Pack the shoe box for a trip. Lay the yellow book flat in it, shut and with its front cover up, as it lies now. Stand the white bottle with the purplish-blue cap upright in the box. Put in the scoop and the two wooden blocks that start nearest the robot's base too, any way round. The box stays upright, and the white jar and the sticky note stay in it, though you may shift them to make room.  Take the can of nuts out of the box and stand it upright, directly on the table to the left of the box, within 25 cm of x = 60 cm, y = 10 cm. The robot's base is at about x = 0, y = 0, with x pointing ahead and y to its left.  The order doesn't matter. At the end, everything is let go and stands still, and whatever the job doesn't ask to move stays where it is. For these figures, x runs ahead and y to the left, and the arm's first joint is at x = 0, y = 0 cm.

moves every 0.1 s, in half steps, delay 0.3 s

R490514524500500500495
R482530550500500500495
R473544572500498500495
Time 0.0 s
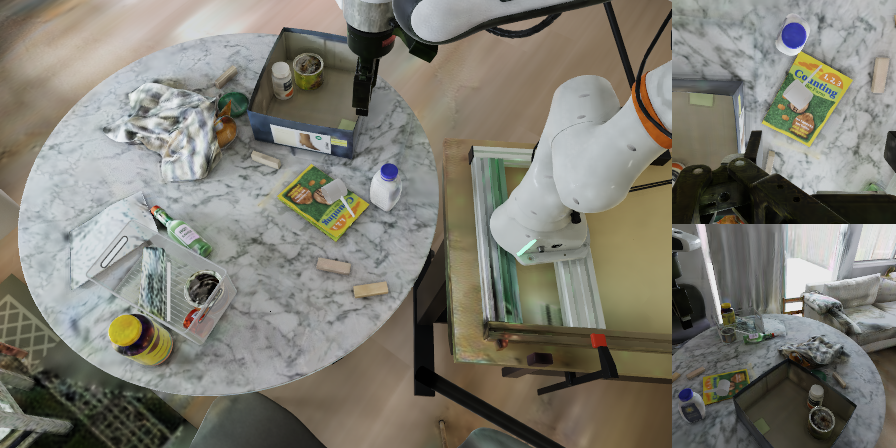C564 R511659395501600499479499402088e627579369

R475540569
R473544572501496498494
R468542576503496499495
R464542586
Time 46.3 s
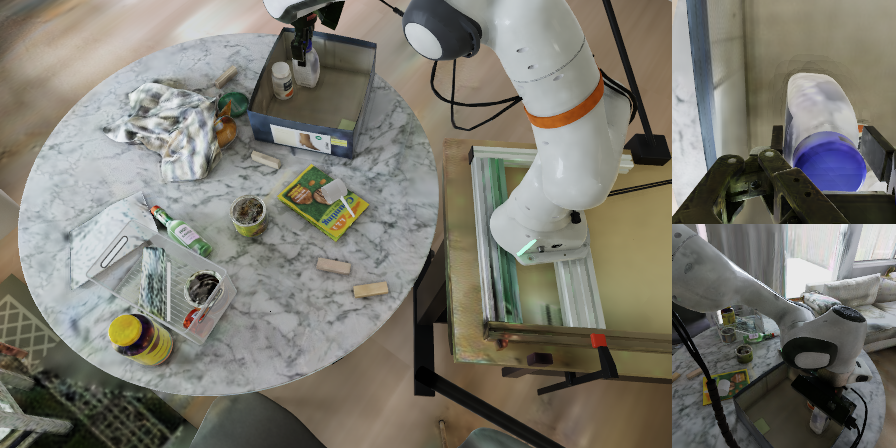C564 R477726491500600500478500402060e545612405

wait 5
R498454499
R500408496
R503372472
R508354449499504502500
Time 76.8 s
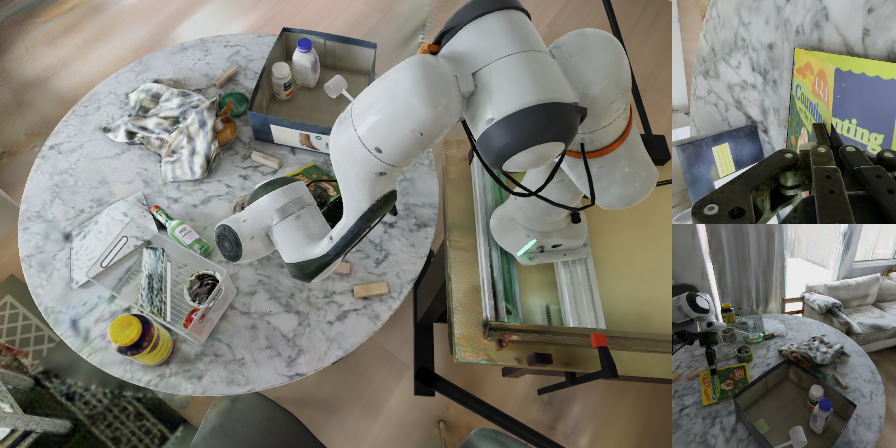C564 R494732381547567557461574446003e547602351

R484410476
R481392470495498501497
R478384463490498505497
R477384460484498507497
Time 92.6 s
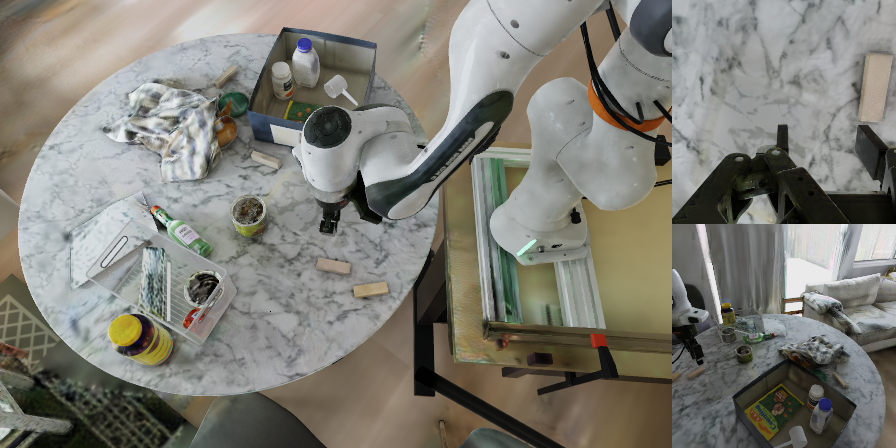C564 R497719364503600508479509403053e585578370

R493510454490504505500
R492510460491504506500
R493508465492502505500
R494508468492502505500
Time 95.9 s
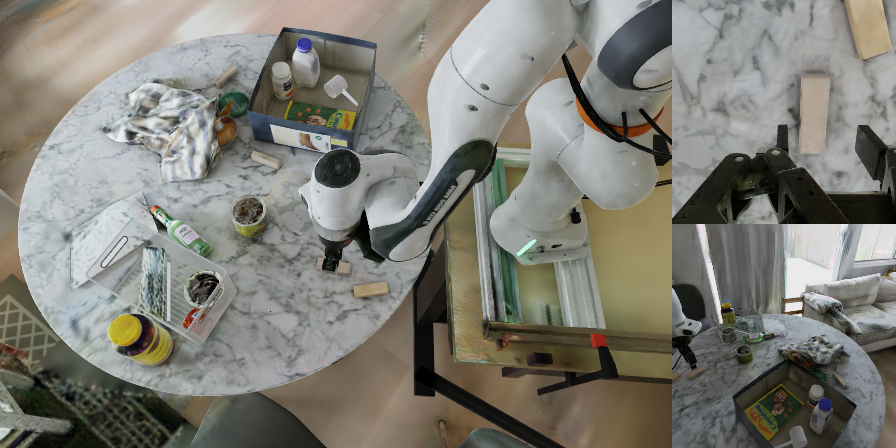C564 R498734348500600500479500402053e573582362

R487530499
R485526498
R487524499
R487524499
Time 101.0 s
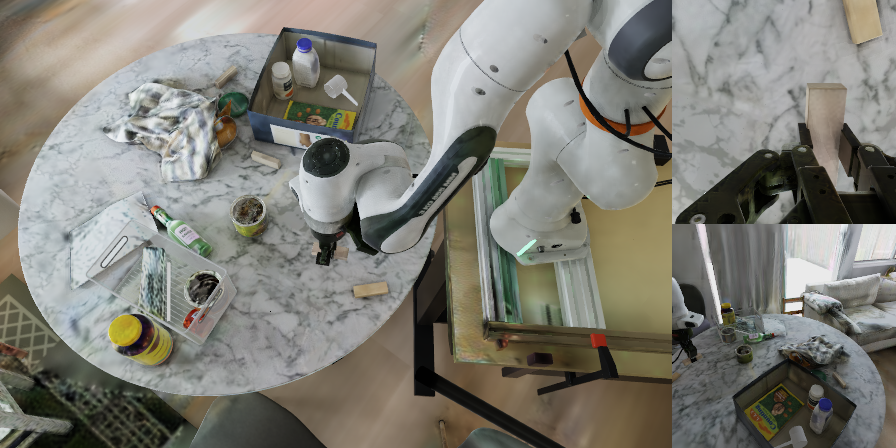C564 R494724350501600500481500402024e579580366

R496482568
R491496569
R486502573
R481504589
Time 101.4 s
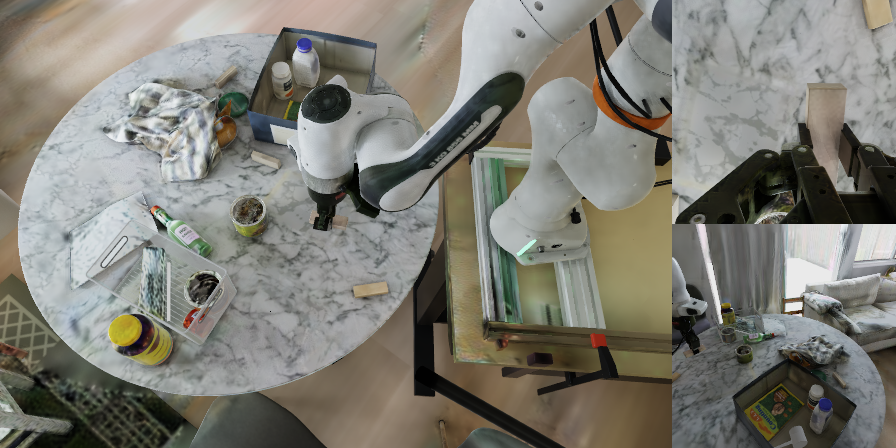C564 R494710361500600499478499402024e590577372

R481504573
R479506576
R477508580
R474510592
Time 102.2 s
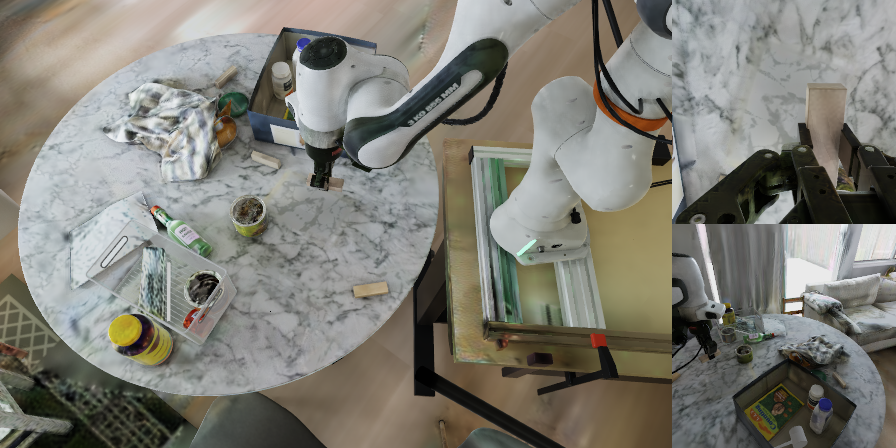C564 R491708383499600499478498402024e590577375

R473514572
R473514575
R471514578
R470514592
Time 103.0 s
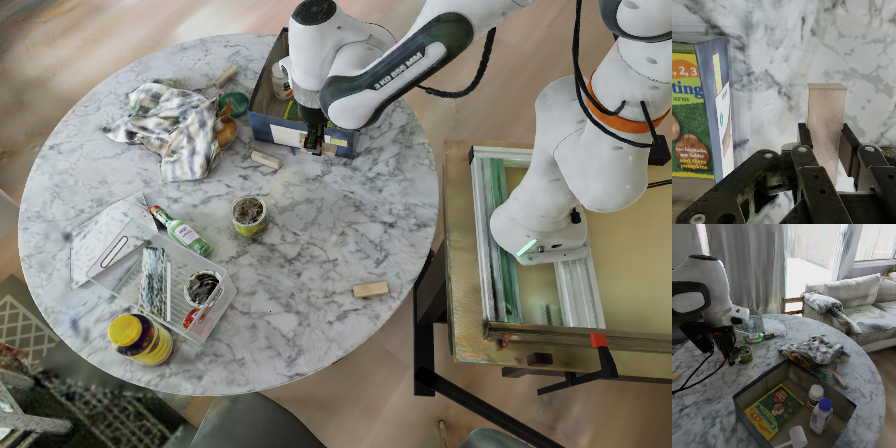C564 R487708405499600499479499402024e584578377

R472514577
R472516581
R470516585
R470516596
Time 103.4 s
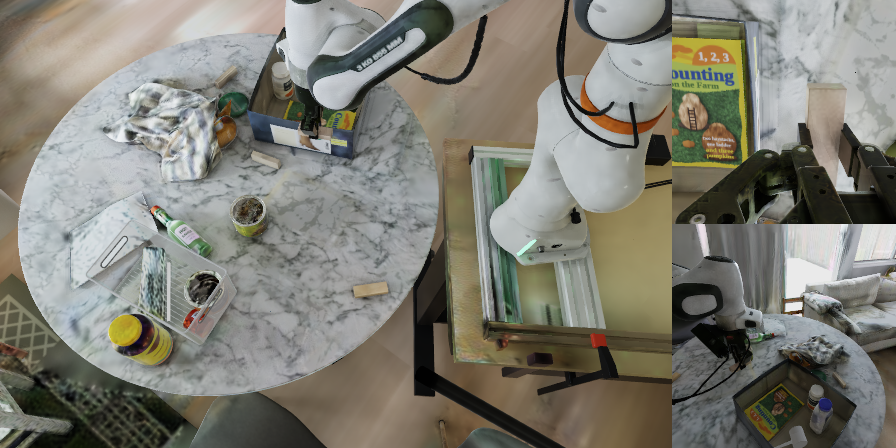C564 R485708416499600499479499402024e580580378

R473516579
R472516584
R470518587
R469516598
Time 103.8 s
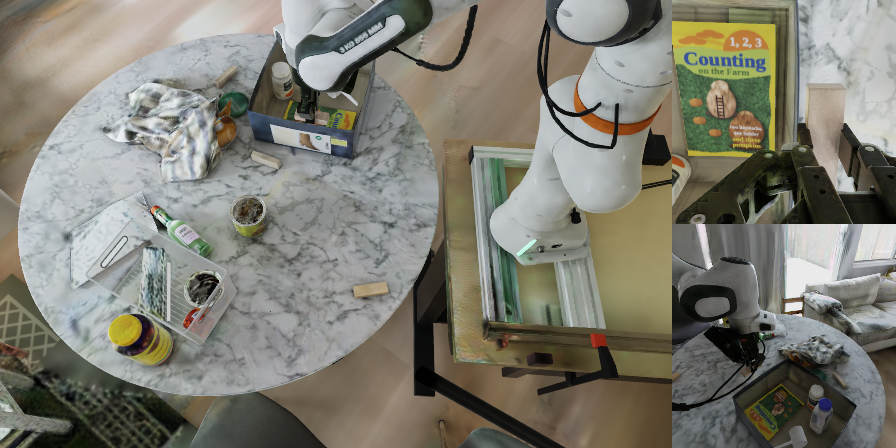C564 R483708427499600499479498402024e574582379

R473518579
R474532582
R471546583504502498490
R470554587
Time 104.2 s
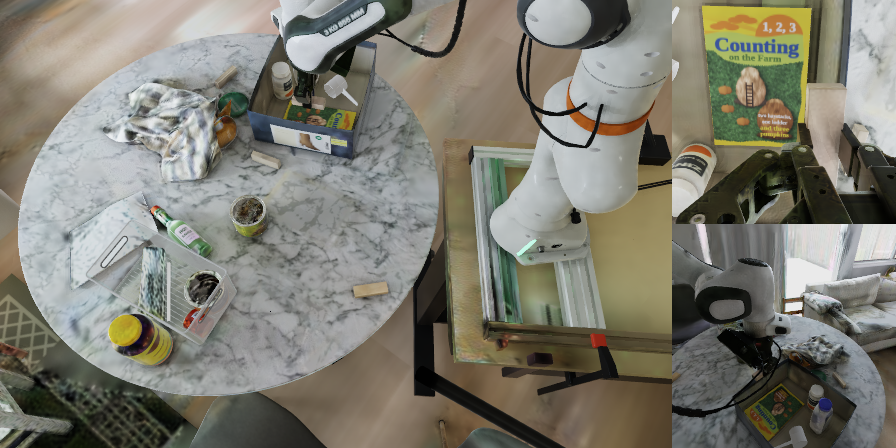C564 R481708438499600499479498402024e569584381

R474576578
R476596563
R476594547
R476602535
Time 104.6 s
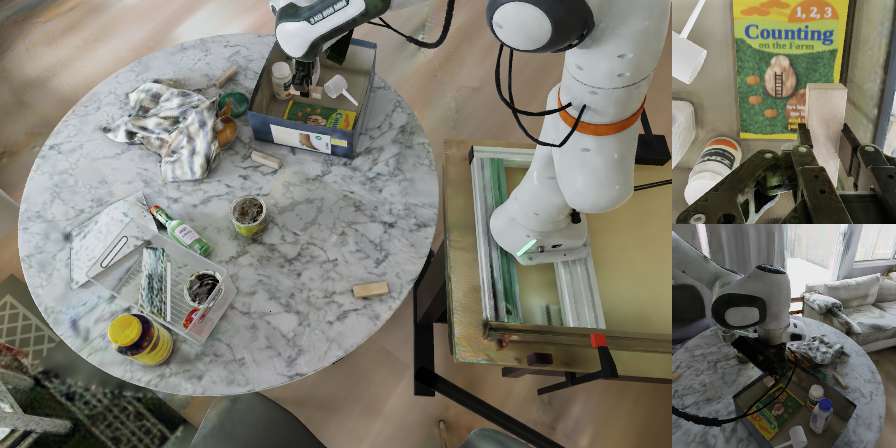C564 R479711448499600499478498403024e562588383

R476600528
R479596523
R482574522506500501490
R484564523506500501490
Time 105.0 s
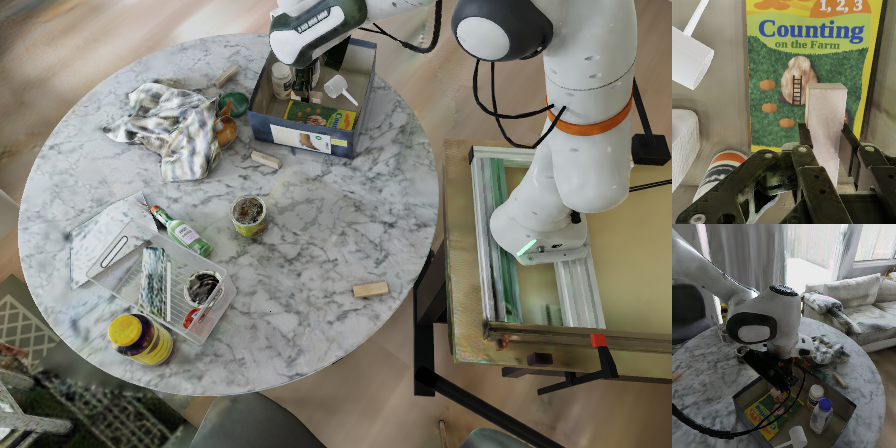C564 R479722452501600497478498403024e554594386

R484556523505500503490
R485552521505500503490
R485550521505500503490
R486546519505500503490
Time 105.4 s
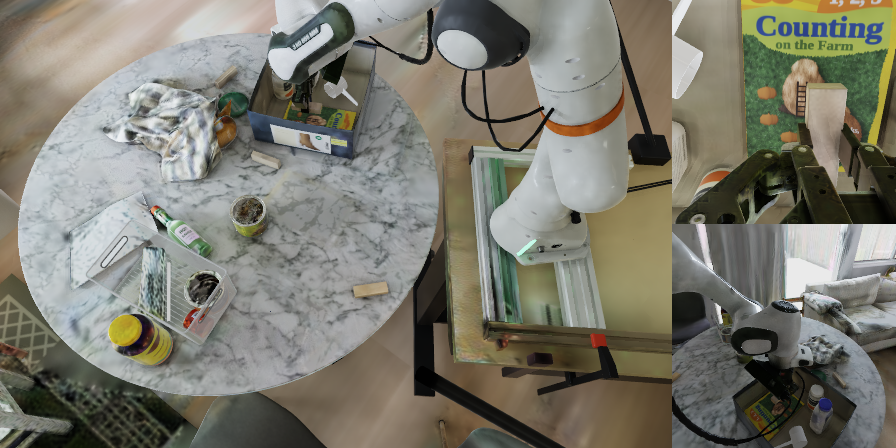C564 R478732453502600498478498402024e549599388

R486544519507500504490
R486542519507500504490
R489540519506500501490
R489540519506500501490
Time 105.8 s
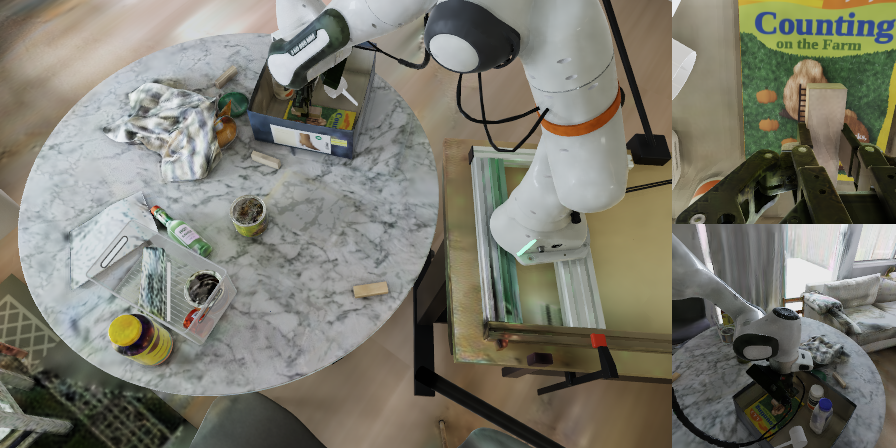C564 R478736453501600497478497402024e547601389

R489536519505500503490
R487530518505500503490
R489526519505500503490
R489522519507502504490
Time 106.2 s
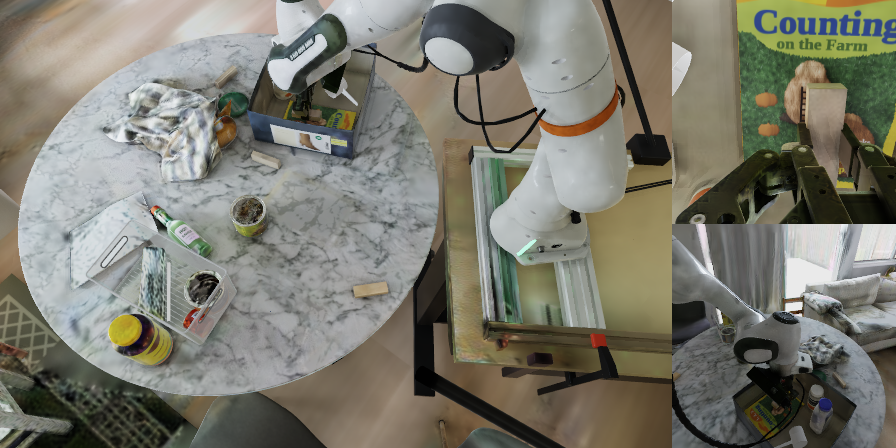C564 R478739453502600497478498402024e546603389

R489520519507502504490
R490520517505500503490
R492520514
R494516510
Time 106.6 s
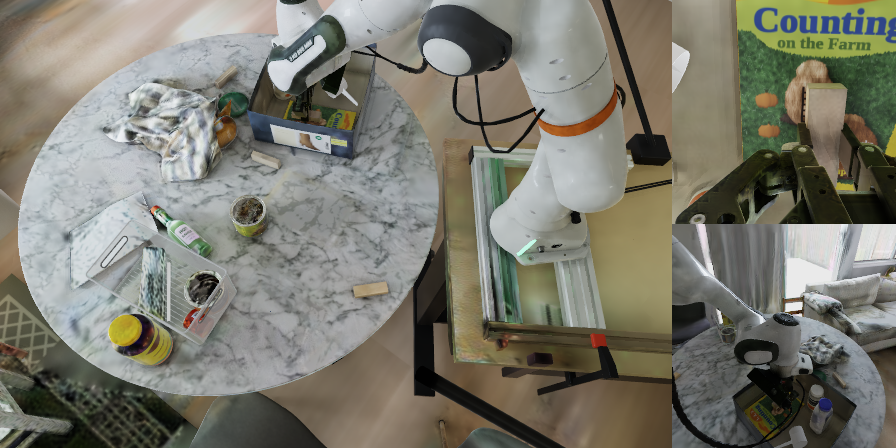C564 R478740453501600498478498402024e546603390

R496508507
R496502502
R497496501
R498494499
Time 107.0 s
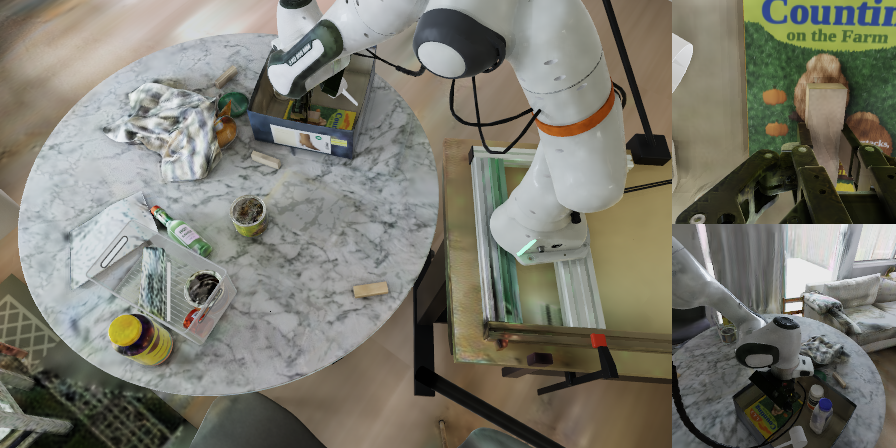C564 R477743455500600499478499402024e544605390

R501496498
R504496498
R504498498
R504498498
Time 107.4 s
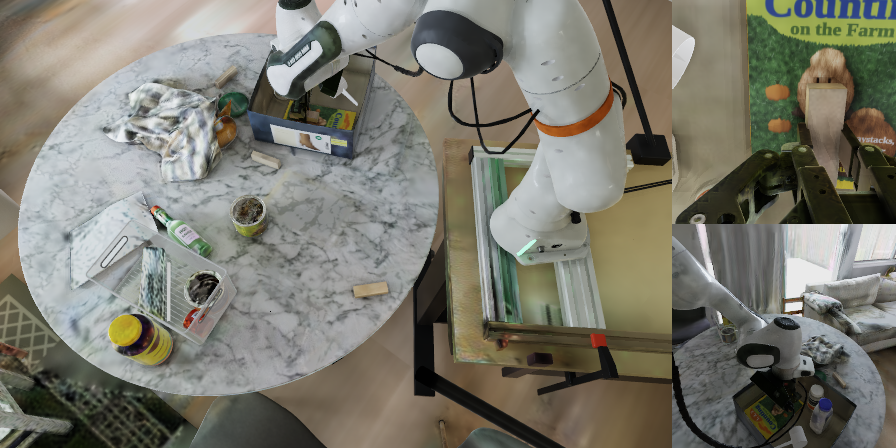C564 R476743456500600500478500402024e544606391

R505498496
R503498495
R503498495
R503498495
R505498496
R504498498
R504498498
R504498498
R504498498
R504498498
R504496498500502500516
R502496497500500500516
R501496498500500500516
R501498498500500500509
hold
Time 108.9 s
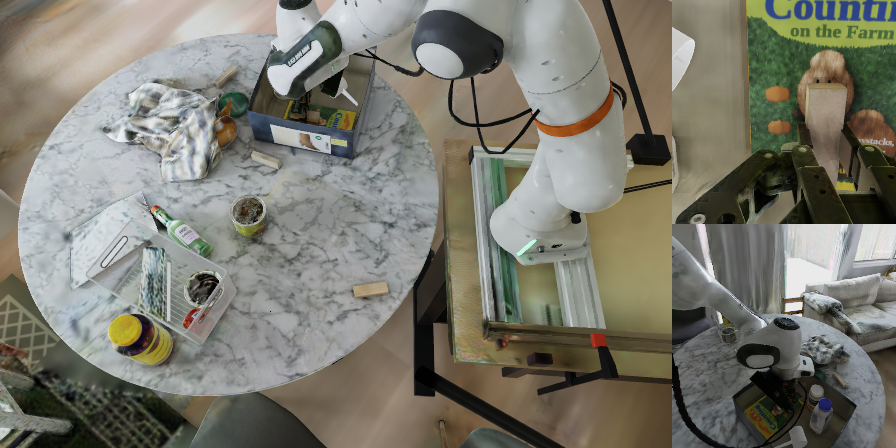C564 R476743455500600500478500402028e544606391

hold
hold
hold
hold
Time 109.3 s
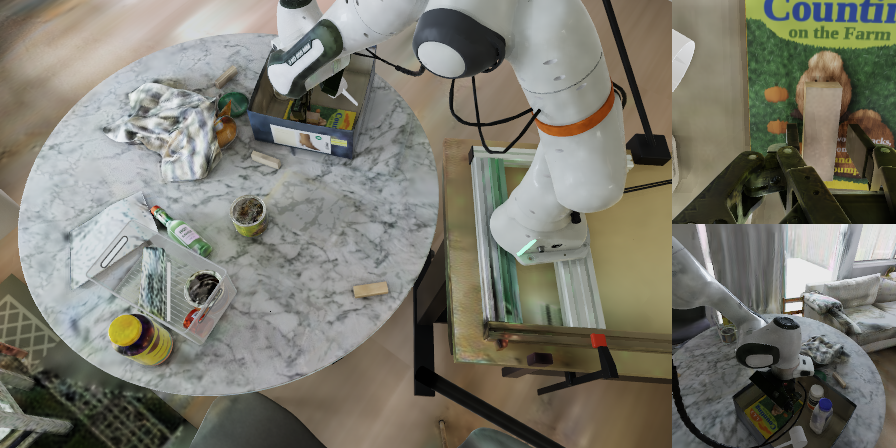C564 R477742455500600499478499402040e545605390

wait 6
R499452502
R499404502
R502360497
R505334491
R519342460
R533360431501500498500
R544410408502498497500
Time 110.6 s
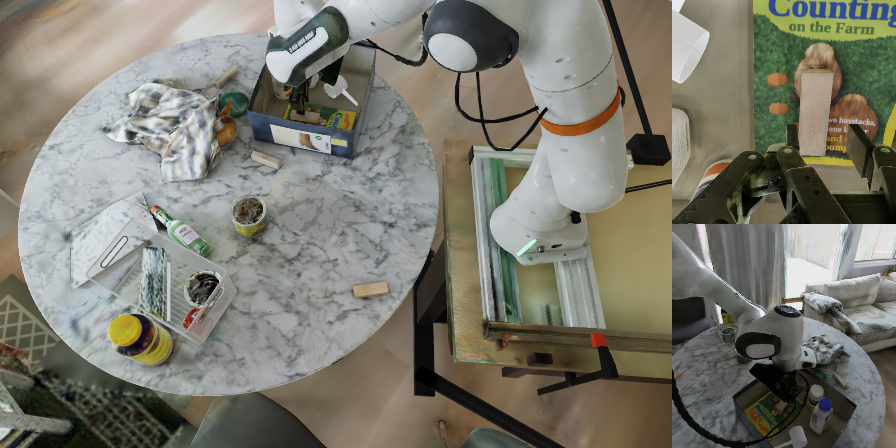C564 R475731455499600499480499402040e549600389

R548452398502496497500
R551482397501494498500
R542496427
R537502436504498500500
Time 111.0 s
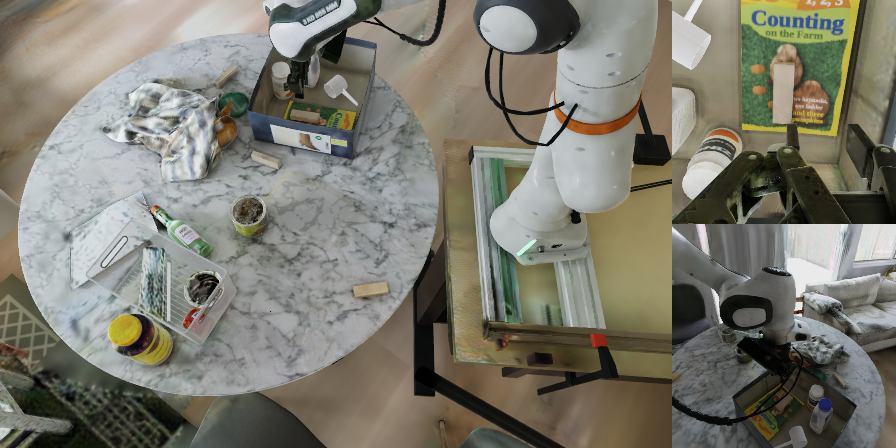C564 R477711447499600499482499402040e561589384

R532504435506498501500
R532506424505496503500
R522504436505498503500
R523502432504498505500
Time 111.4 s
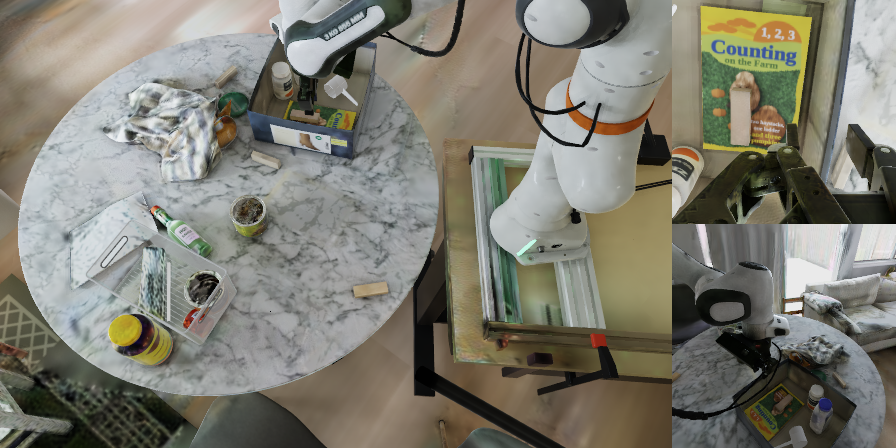C564 R483710433501600498486498401040e570584381

R524502430504498505500
R529504422504496505500
R522502436504498505500
R523502435504498505512
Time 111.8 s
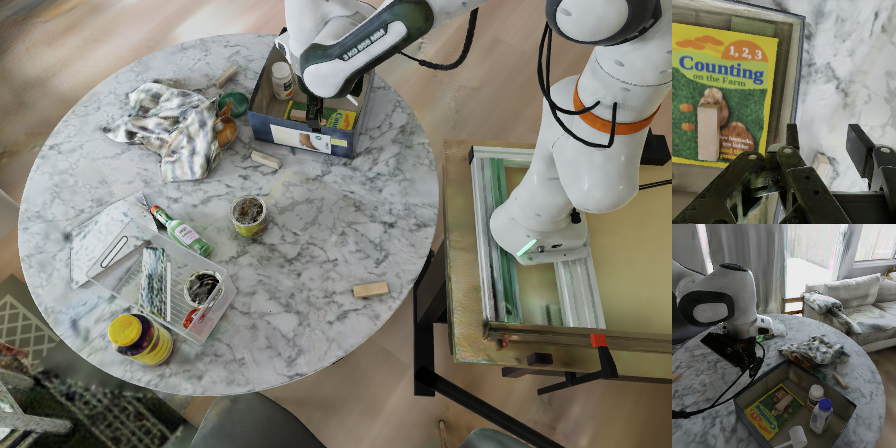C564 R487712422502600498490498401040e576581379

R523502432504498505512
R526504422504496505510
R520504437504498505500
R519504434504498505500
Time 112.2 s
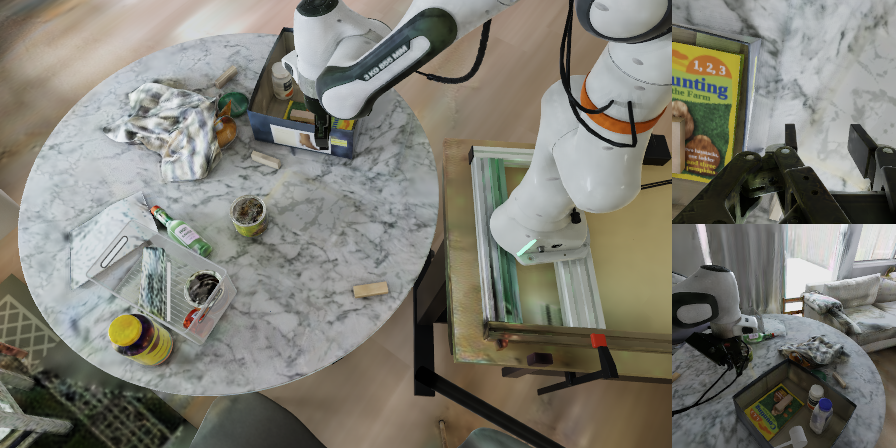C564 R492713411502600498494498400047e581579378

R521504431504498505500
R522504422504496505500
R518502436504498505500
R519502434503498507500
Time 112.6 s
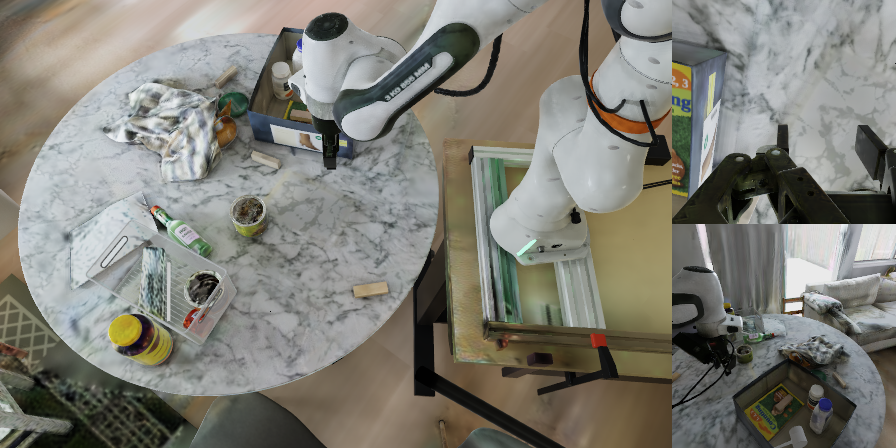C564 R496714400503600498497498400053e586578376

R520504433503498507500
R522506422503496507500
R516504435503498507500
R517504433503498507500
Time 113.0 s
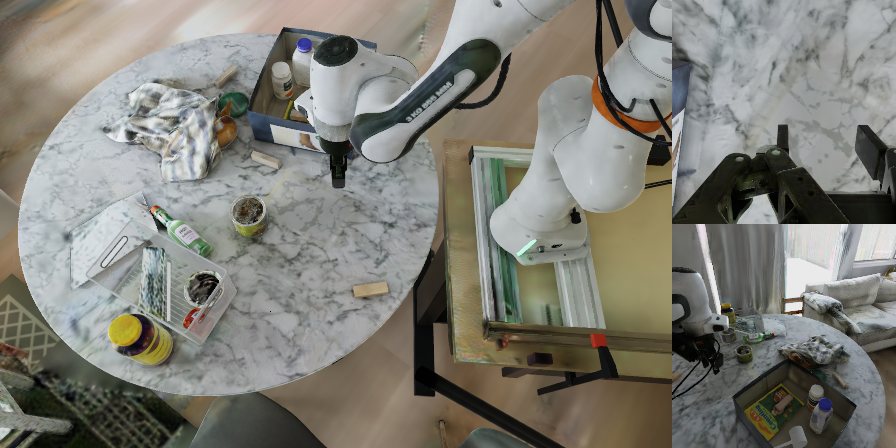C564 R500716388503600499501498400053e590577375

R519504430503498507500
R522504422504496505500
R515502437
R515502432501498505500
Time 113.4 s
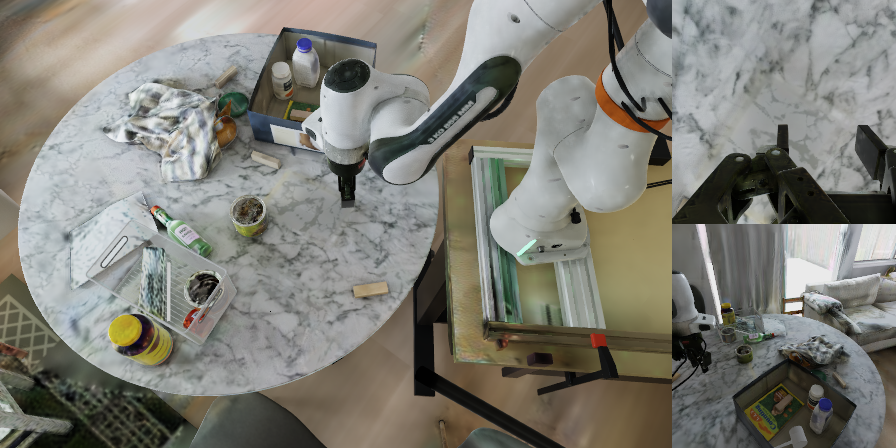C564 R504717377502600499505499400053e593576374

R515504429501498505500
R519506418501498505500
R514506434
R515506429501498505500
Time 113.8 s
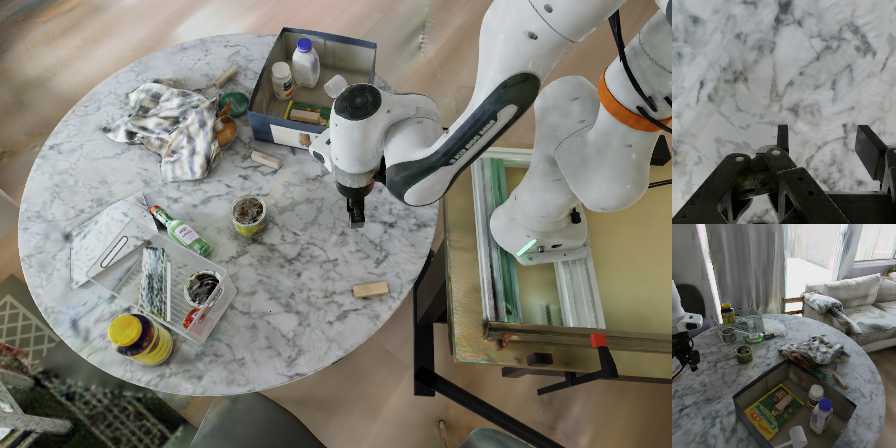C564 R508718366503600500508499400053e595576373

R517506426499498506500
R518506417499498506500
R515504429
R512504435498500503500
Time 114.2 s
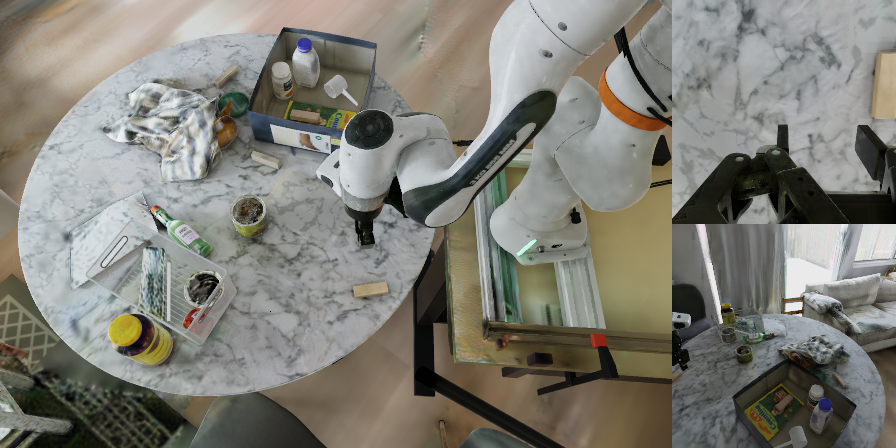C564 R511720356502600501512500401053e596576371

R509502442
R506502448498502503500
R505504454
R503504460498502503500
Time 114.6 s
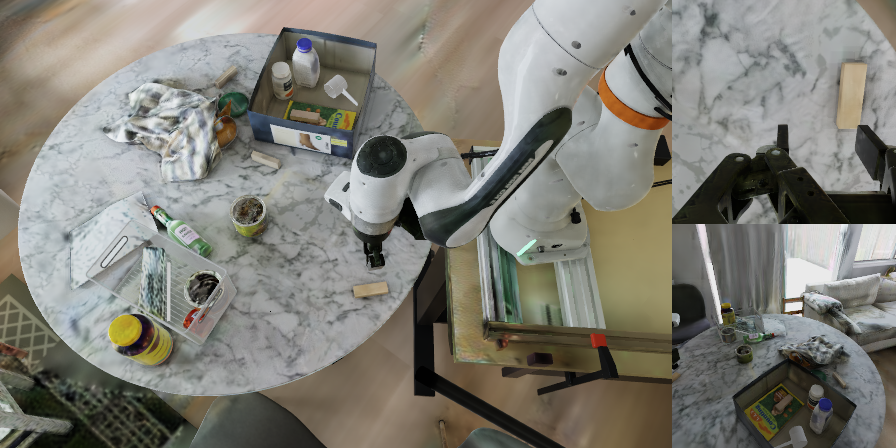C564 R515721346502600501516501401053e597576370

R500504465
R498506468
R498506468498504503500
R499506471498504503500
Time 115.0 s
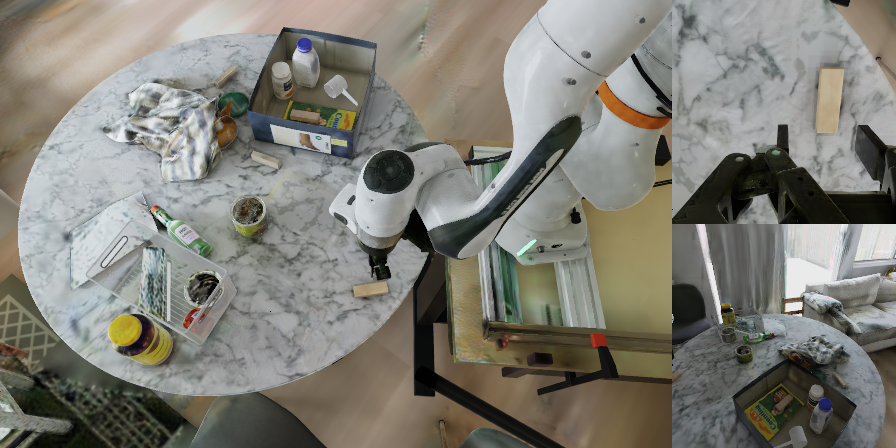C564 R517721340502600501518501402053e597576369

R500508469
R497506475498504503500
R494506480496506502500
R493506484496506502500
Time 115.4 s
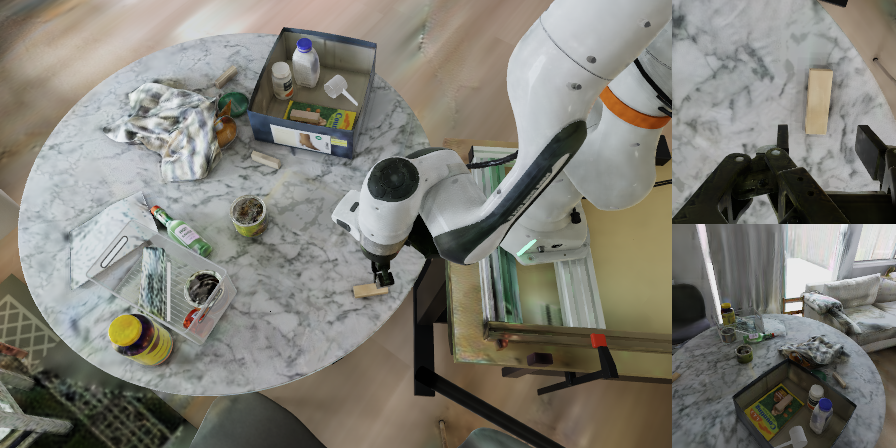C564 R518721337501600501519501402053e597576369

R491506488496506502500
R491506488498504503500
R491506488
R493506489
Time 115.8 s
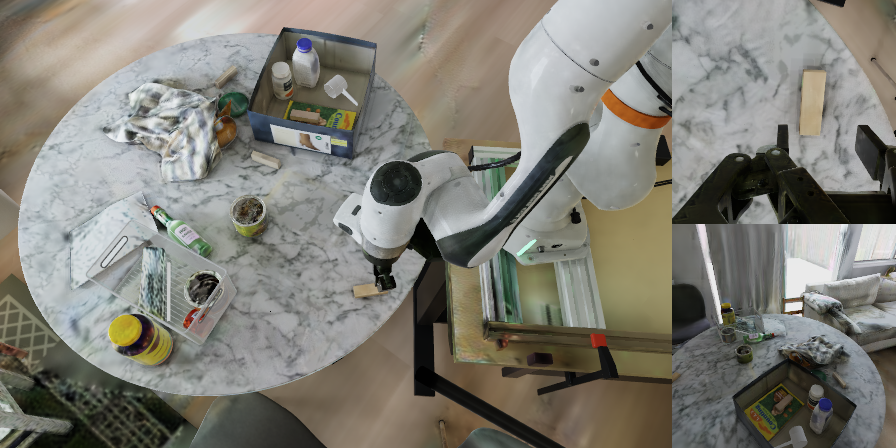C564 R519721336501600501519501402053e597576368

R495506492
R498504496
hold
hold
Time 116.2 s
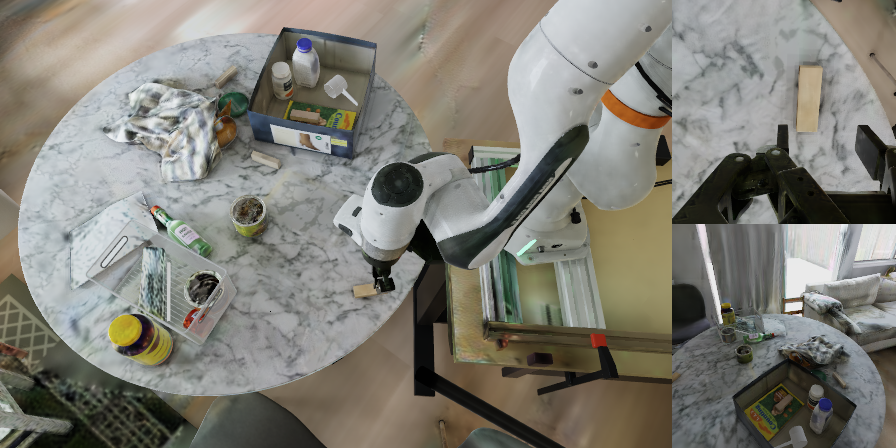C564 R518721334500600500518500402053e596576368

R496498500
R496498500
R497498501
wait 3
R497526501
R497554501500502500500
R497576501
R500590504
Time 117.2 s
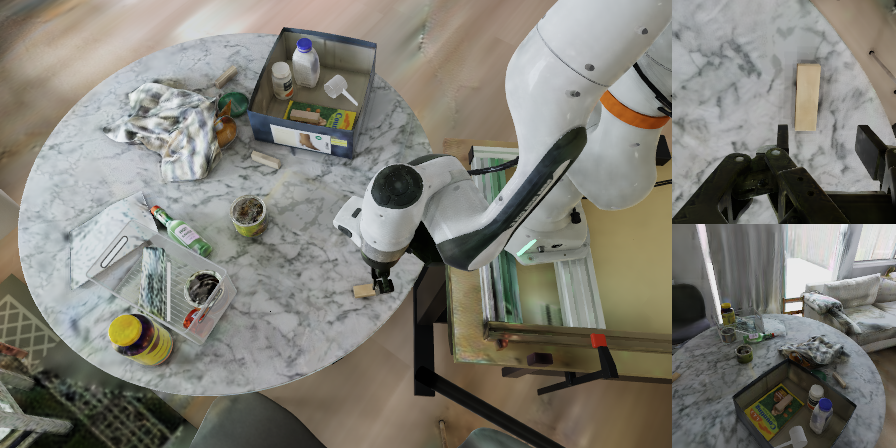C564 R517722334499600500517500401053e595576367

R501570505
R500564507
R496554507
R493548508
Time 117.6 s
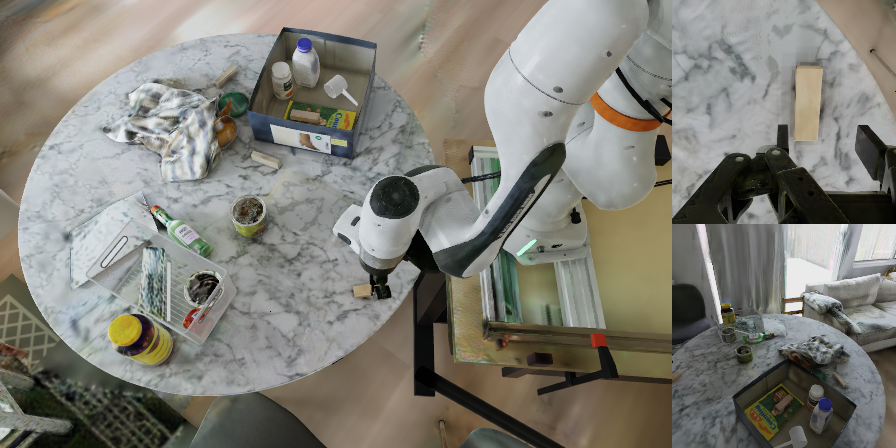C564 R517731333499600499516499401053e587578364

R493536508
R493532508
R492528505
R494526506
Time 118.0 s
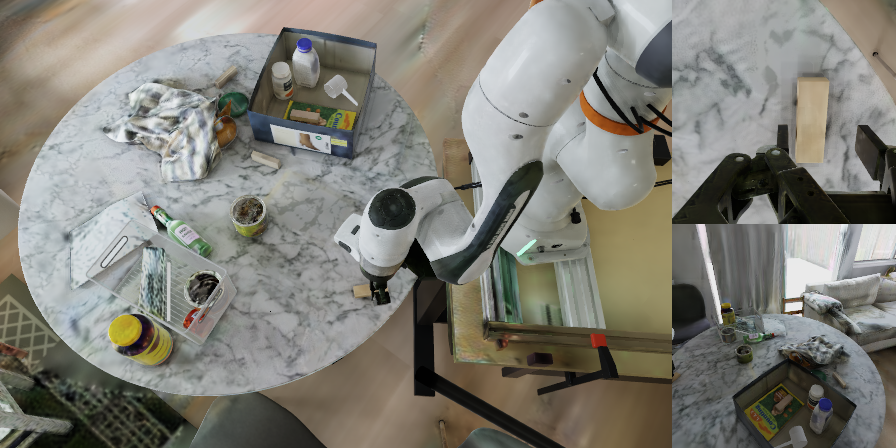C564 R518739333500600499515499401053e578580361

R494524506
R496524507
R496522507
R497522505
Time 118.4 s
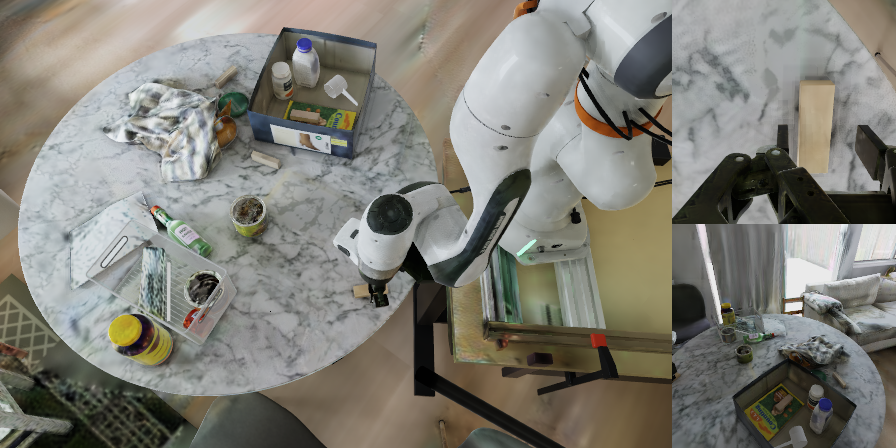C564 R518743333500600500515500401053e573582359

R495516504
R496512502
R496506502
R498502503
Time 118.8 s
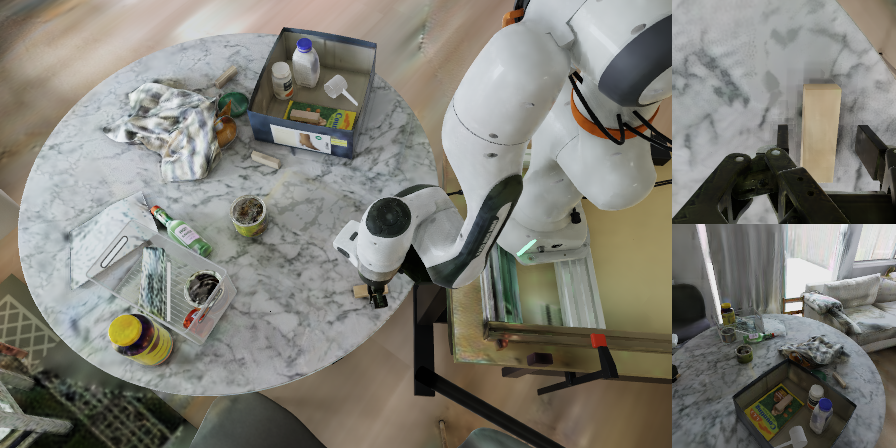C564 R518746334500600500515500401053e570584358

hold
hold
hold
R501500503500498500460
